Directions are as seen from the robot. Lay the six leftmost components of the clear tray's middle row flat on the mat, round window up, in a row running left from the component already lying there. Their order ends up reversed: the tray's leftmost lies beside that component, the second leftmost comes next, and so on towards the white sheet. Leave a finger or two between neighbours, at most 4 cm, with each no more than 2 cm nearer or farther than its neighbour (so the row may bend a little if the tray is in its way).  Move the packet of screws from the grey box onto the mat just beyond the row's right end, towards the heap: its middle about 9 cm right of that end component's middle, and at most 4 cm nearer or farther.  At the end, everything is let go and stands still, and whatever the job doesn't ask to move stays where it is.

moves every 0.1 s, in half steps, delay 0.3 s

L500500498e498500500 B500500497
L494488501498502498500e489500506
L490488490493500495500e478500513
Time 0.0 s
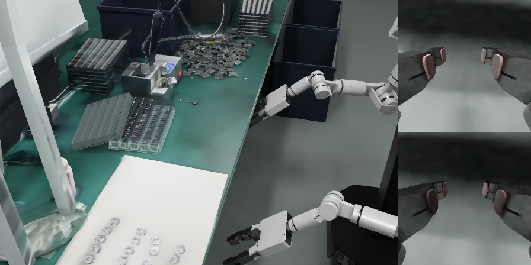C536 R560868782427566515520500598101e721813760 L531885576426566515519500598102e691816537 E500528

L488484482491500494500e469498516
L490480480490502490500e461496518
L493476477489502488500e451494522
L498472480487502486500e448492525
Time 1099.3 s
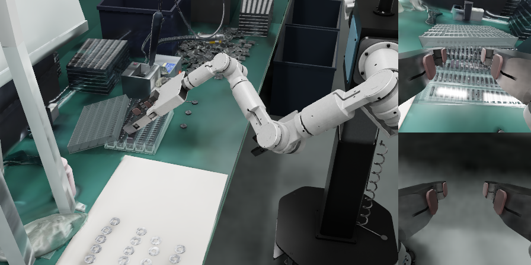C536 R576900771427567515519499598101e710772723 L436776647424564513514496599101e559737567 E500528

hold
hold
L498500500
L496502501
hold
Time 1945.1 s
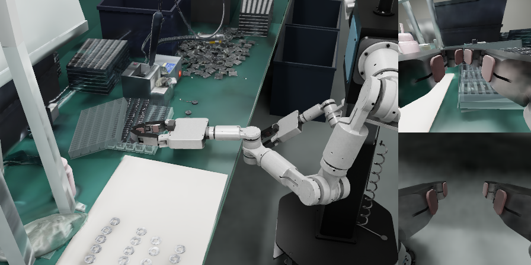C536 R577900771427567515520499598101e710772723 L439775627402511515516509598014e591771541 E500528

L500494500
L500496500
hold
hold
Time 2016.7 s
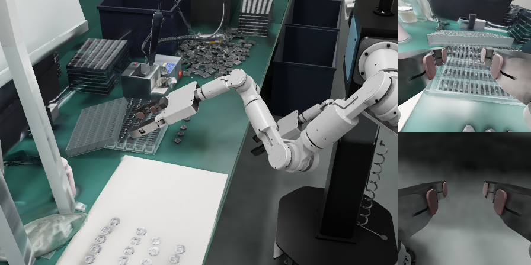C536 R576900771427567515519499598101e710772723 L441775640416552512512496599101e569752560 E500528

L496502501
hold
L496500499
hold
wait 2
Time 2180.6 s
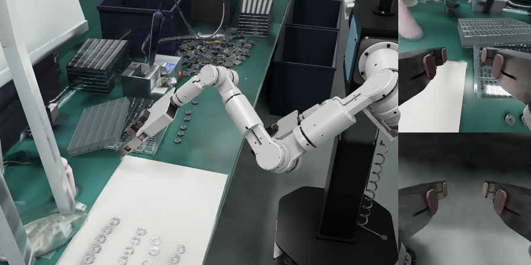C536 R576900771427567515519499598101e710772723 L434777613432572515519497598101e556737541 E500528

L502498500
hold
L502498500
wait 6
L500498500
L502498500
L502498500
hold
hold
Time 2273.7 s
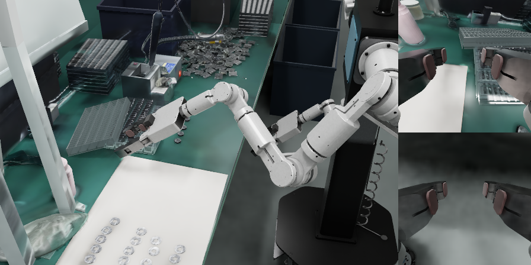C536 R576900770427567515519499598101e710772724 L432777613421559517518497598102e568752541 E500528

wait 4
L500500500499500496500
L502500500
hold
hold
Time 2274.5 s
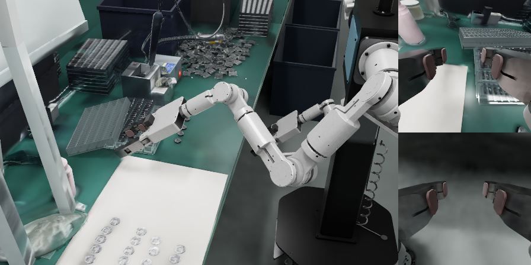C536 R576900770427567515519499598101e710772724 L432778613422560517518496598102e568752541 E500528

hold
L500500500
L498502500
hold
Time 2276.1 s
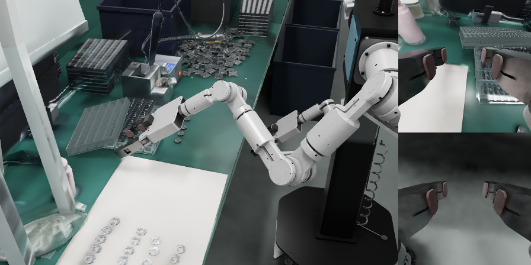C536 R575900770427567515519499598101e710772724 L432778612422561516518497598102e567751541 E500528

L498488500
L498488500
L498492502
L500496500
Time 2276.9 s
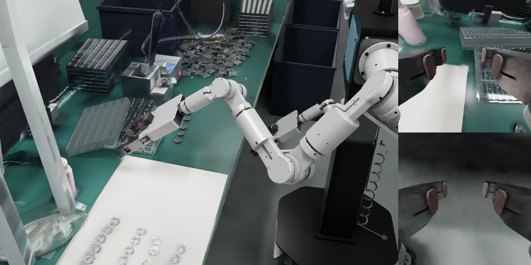C536 R575900770427567515519499598101e710772724 L432776612423561516518497598102e566750542 E500528

L501496504
L503496504500500502500
L503496506501500504500
L501496504
L503500504500500502500
L502496502
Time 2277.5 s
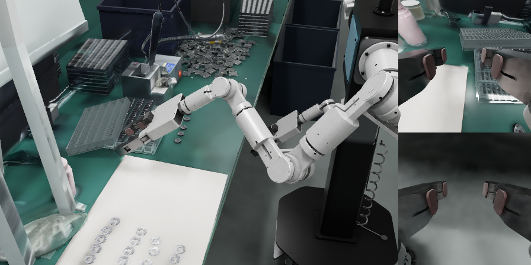C536 R575900770427567515519499598101e710772724 L432775612422560516518498598102e566750542 E500528

L504498501
L504498501
L504502499
hold
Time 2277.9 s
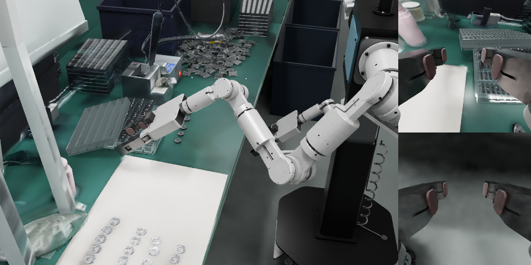C536 R575900770427567515519499598101e710772724 L433775614421560516518498598102e567751542 E500528

hold
hold
hold
L506502499
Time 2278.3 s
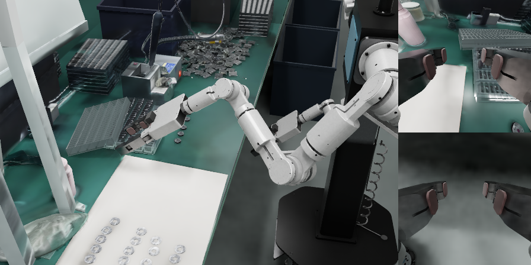C536 R575900770427567515519499598101e710772724 L434775614421559516518497598102e567752542 E500528

L510508498
L506512499
L502512500
L500510500
L500510498
L498506498
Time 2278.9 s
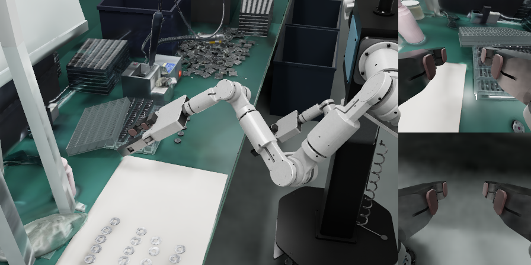C536 R575900770427567515519499598101e710772724 L435777613421559516518497598102e568753542 E500528

L498504500
L498502500
L496502501
L496502501500500498500
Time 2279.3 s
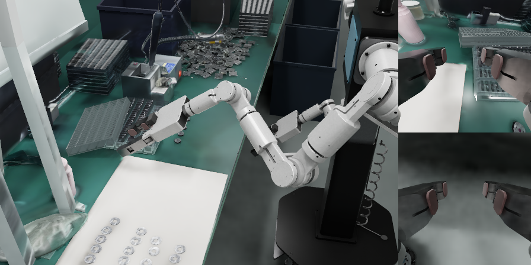C536 R575900770427567515519499598101e710772724 L434777614421559517518497598102e569753541 E500528

L496502501
L496502501499500496500
L498504500
L496502501
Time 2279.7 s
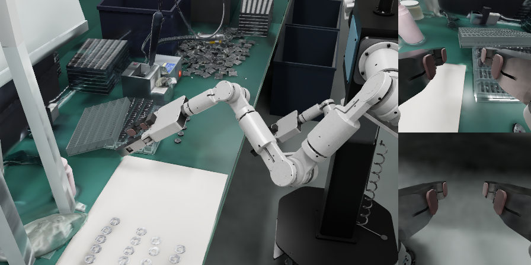C536 R575900770427567515519499598101e710772724 L434777614421559517518497598102e568752542 E500528

L496504499498502498500
hold
hold
L502498500
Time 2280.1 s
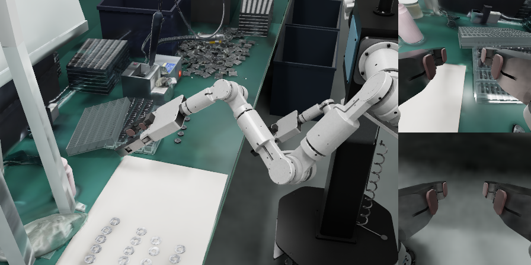C536 R575900770427567515519499598101e710772724 L433777614422561517518496598102e567751542 E500528

L504498499
hold
hold
L500502500
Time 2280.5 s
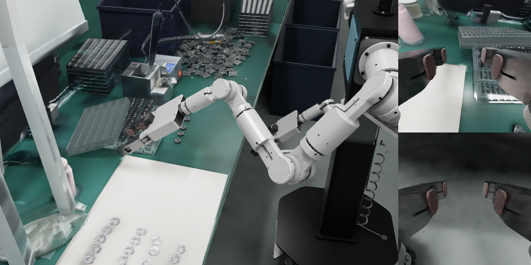C536 R576900770427567515519499598101e710772724 L433777614423561517518497598102e566751542 E500528

L498502500
L498502500
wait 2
L502500500
L502498500
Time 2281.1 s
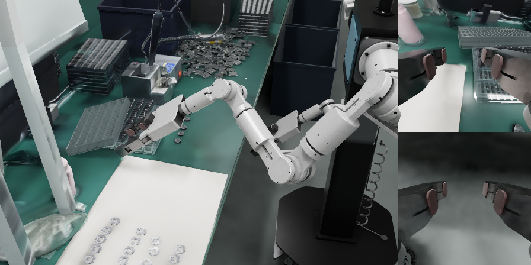C536 R576900770427567515519499598101e710772724 L433777614423561517519497598102e566751542 E500528

hold
hold
hold
L498502500
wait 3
L502498500
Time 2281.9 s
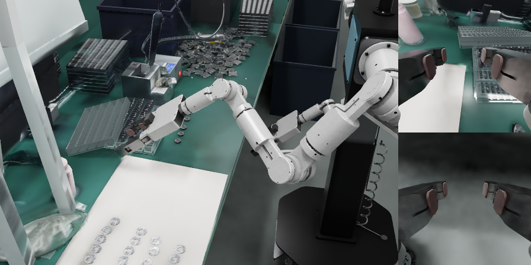C536 R576900770427567515519499598101e710772724 L433777614423561517519497598102e566751542 E500528

L504496499
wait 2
L498502500
L496502501
hold
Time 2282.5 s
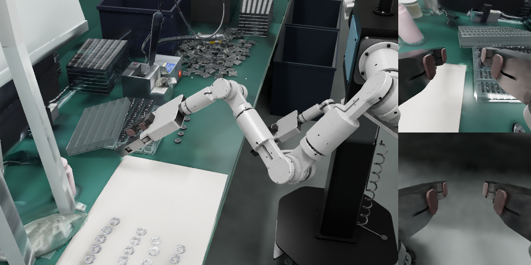C536 R576900770427567515519499598101e710772724 L433777614423561517519497598102e566751542 E500528

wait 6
L498502500
L496504501
L498504500
L498502500
L498502500
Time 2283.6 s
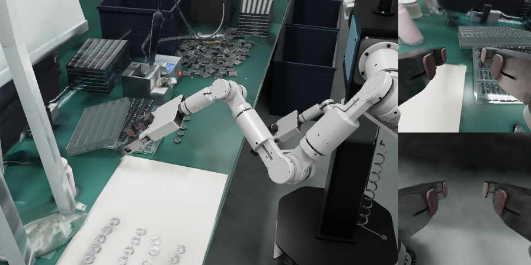C536 R575900770427567515519499598101e710772724 L432778614422561517519497598102e566751542 E500528

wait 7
L502500500
hold
hold
hold
hold
hold
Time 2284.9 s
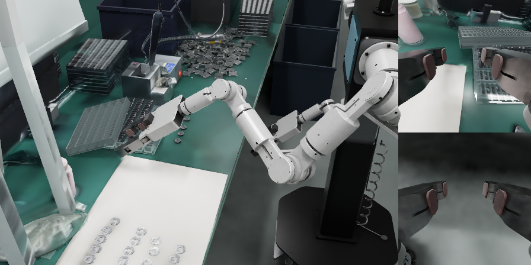C536 R575900770427567515519499598101e709772724 L432778614422561517519497598102e566750543 E500528

hold
L500500500500500498500
L498502500499500496500
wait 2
L502498500
L504498499
hold
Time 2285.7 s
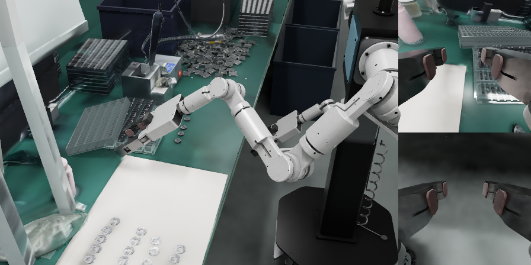C536 R575900770427567515519499598101e709772724 L432778614423562517519497598102e566749543 E500528

hold
L498500500
L496502503
hold
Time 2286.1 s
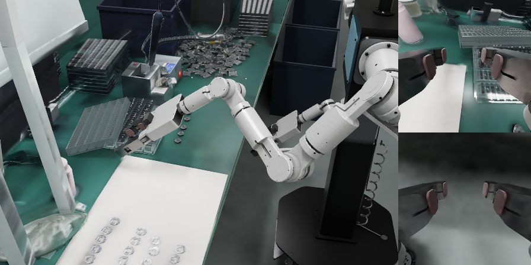C536 R575900770427567515519499598101e710772724 L432778614423562516519497598102e565749543 E500528

L500500500
L500500500500500500500
L497492496
L498494498
L500496500
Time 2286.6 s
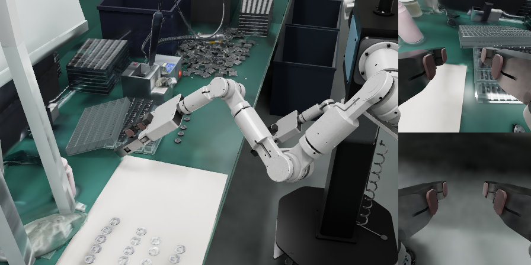C536 R575900770427567515519499598101e710772724 L432778614424562516518497598102e565749543 E500528

L502494500
L500490500
L498486500
L498484500
L498484500
L498484500
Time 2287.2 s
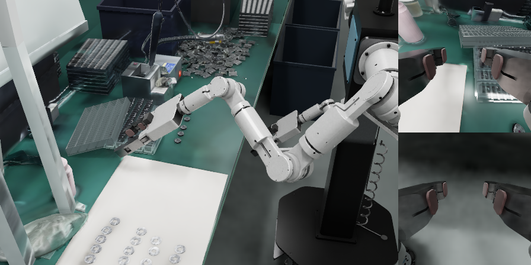C536 R576900770427567515519499598101e710772724 L433777613424563516518497598102e565749543 E500528

L498484500
L498490500
L498496500
hold
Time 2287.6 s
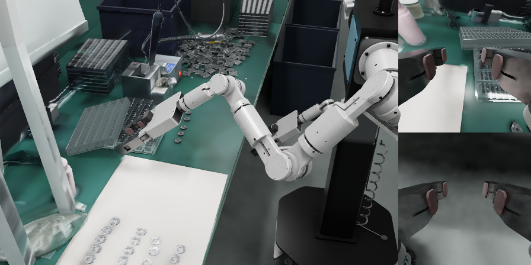C536 R576900770427567515519499598101e710772724 L432775613424563515518498598102e564748543 E500528

hold
L502498498498500488500
L505500495496502478500
L502492498499502482500
L502494498499500484500
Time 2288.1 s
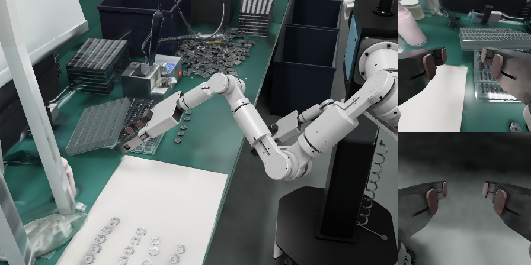C536 R575900770427567515519499598101e710772724 L433774613427566516518497598102e562745544 E500528

L502496500497500482500
L502494500497500484500
L500494500498500488500
L500498500498500488500
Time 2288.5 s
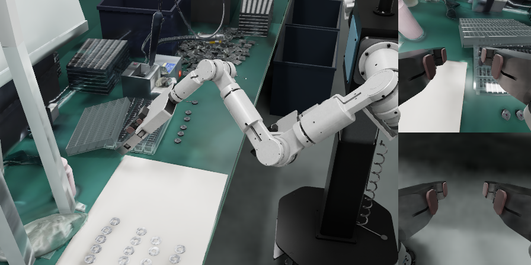C536 R575900770427567515519499598101e710772724 L434774612437576515519497598102e556734548 E500528

L502500500498500488500
L502498500498500488500
L502500500498502488500
L500498500498500492500
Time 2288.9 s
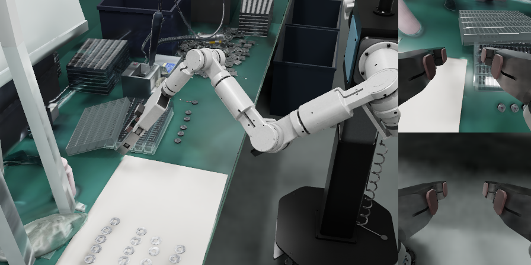C536 R576900770427567515519499598101e710772724 L435774612445582513518497598102e551725553 E500528

L500500500
L500502502500500498500
L500506500
L500504500502500498500
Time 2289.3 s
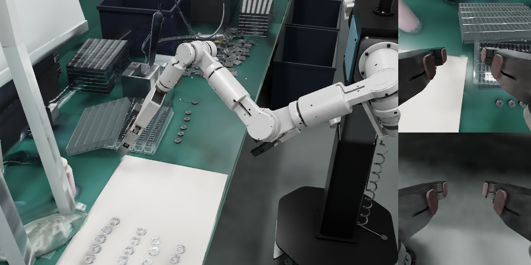C536 R576900770427567515519499598101e710772724 L435774612450586512519497598102e549718555 E500528

hold
hold
hold
hold
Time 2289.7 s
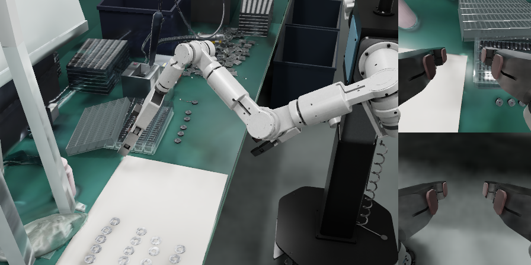C536 R576900770427567515519499598101e710772724 L436776612451587513519496598102e549718556 E500528

L500502498
L500504498
L500506500
L500504500
L500504500
L500506498
L500506498
